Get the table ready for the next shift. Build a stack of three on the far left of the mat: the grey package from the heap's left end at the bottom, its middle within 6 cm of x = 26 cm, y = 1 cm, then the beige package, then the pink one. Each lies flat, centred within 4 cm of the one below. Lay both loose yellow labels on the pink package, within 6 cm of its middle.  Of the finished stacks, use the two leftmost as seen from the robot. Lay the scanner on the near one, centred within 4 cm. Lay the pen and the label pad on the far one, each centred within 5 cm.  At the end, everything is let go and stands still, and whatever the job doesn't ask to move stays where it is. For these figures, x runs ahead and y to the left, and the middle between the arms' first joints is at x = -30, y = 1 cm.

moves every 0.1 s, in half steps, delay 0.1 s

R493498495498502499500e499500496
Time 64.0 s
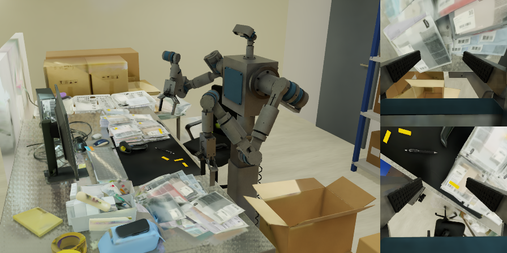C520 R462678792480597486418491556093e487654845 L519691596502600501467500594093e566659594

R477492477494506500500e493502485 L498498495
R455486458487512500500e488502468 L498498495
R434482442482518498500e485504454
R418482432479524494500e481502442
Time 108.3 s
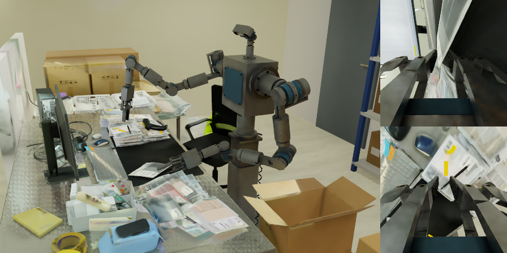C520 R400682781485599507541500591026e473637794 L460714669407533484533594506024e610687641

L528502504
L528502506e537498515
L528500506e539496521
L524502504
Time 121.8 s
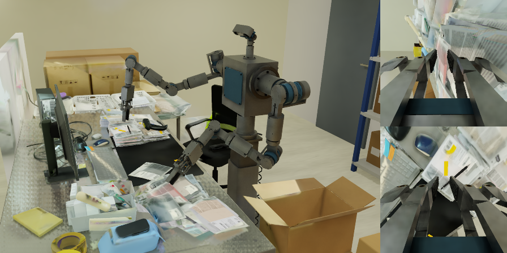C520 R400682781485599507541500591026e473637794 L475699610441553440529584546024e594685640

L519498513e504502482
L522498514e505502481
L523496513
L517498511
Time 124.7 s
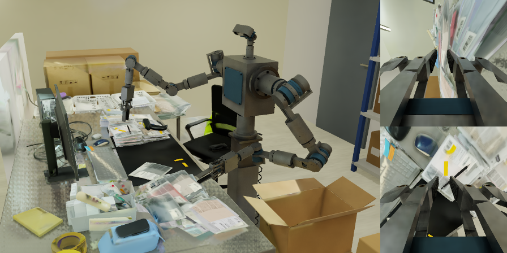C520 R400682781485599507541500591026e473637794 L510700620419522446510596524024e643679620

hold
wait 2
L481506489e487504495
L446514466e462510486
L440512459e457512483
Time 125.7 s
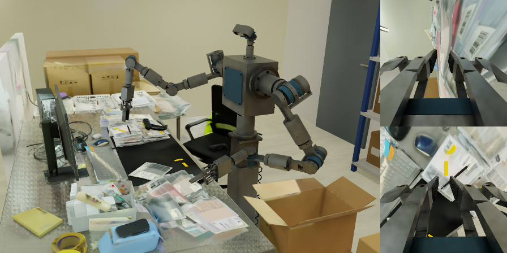C520 R400682781485599507541500591026e473637794 L501702614419523447511596525024e637680617

hold
L500500500500500500475
L500500500500500500475
L500500500500500500487
L500502500500500500494
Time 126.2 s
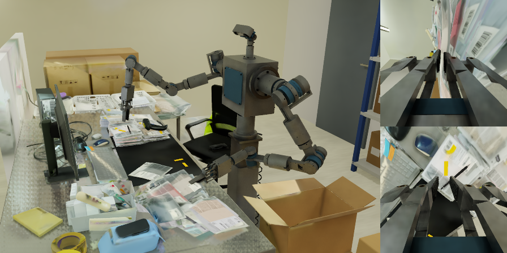C520 R400682781485599507541500591026e473637794 L501702613418522446510596524006e637680617

L500502500500500500495
L500500500500500500495
L500500500500500500495
L502482530503504499496
L502462560504508495496
L503454575505506498496
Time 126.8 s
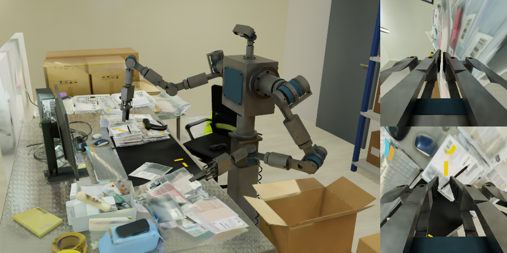C520 R400682781485599507541500591026e473637794 L501699618418524449512596525004e638681620

L504452578504504501496e521506590
L503446580495506513495e529500579
L503444580489508524495
L501468543491506514495
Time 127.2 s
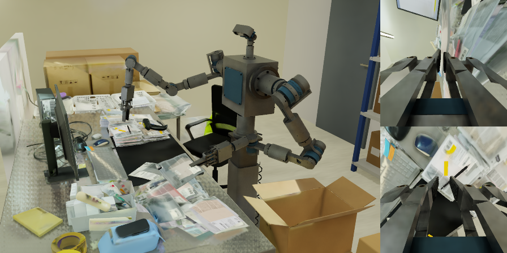C520 R400682781485599507541500591026e473637794 L501688636414518453508597523005e641682633

L501492509e510498514
Le510496514
hold
hold
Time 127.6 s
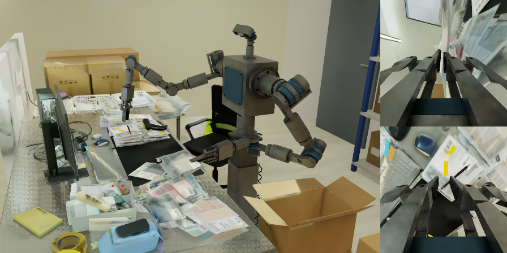C520 R400682781485599507541500591026e473637794 L501687639412514454505598520005e642681634

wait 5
L475506521499506502495e484506498
L419530577494526500495e445518487
L364560630486548497495e402526471
L341582647483556494495e373524463
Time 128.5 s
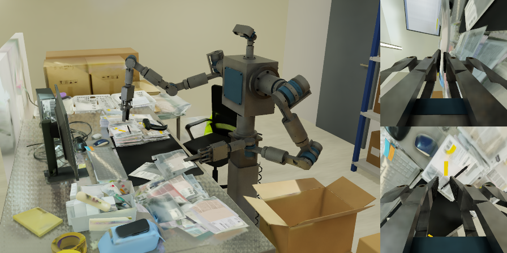C520 R400682781485599507541500591026e473637794 L490692652407513467508598516005e634683633

L347592630484552492495e367514463
L376582589486542491495e384502469
L422548546489524494495e425498477
L470514513496508499495e469498491
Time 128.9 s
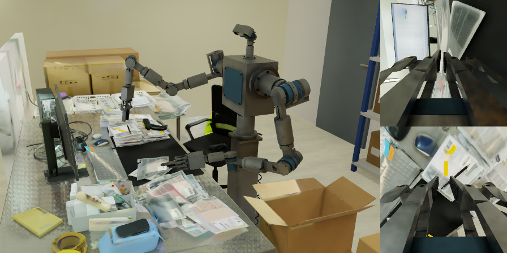C520 R400682781485599507541500591026e473637794 L463709674401517497517599502005e611686626

L495502502
hold
hold
hold
L502504501500500489520
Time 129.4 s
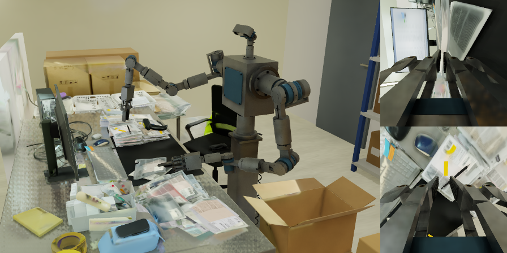C520 R400682781485599507541500591026e473637794 L459710676401517500517599499005e607686626

L500508500500500481520
L499508502503500480516e520506545
L502508501503500480500e517504548
L515506501507498488500
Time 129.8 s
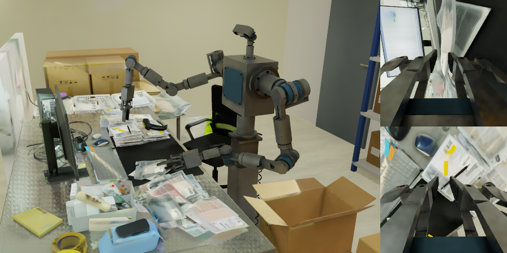C520 R400682781485599507541500591026e473637794 L459712676405530501530595498024e609687630

L523500502
L527502501
L528500499e543500522
L530502500e547498528
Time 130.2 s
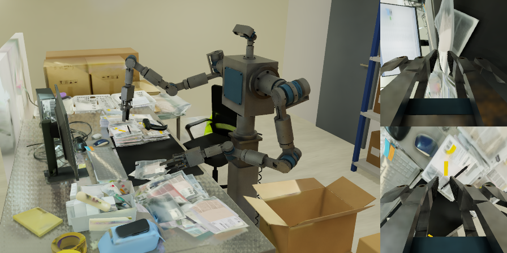C520 R400682781485599507541500591026e473637794 L462712676406533501533594501024e613687633

L529502502
L529500502
L528500499
L515502499e527496518
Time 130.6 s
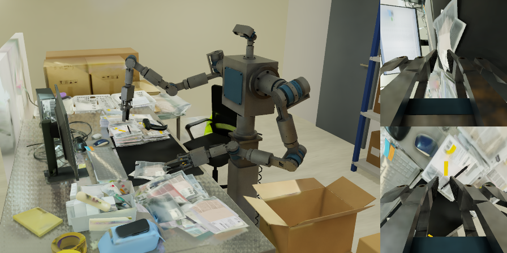C520 R400682781485599507541500591026e473637794 L469712676406533501533594501024e621686636

L504484501e516498525
L502464501
L507452462504486501500
L515446424506470500500
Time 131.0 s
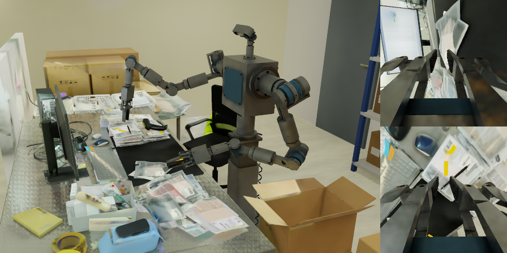C520 R400682781485599507541500591026e473637794 L471707675406533499533594501024e625686640

L517446412506466500500e519492560
L517446412508466501500e511492557
L518446415508466501500
L516444414508466501500
